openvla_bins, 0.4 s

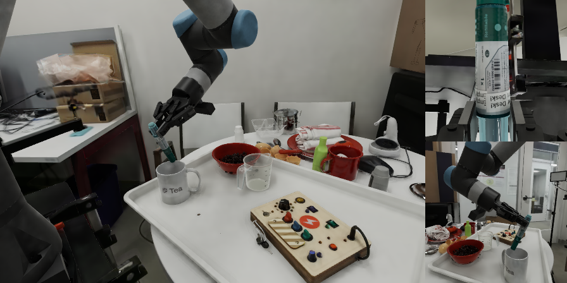R -134 -32 581, -50 76 -41, 78 19 -60, 21. Camera 406, -8 -92 -39

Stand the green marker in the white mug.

130 145 136 128 128 128 1
